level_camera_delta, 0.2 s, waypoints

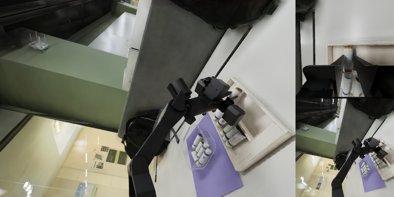R -129 349 439, 33 87 37, -12 43 -90, 20. Camera 390, -45 13 88, 29 96 0

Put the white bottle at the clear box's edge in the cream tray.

R500513501501500500495
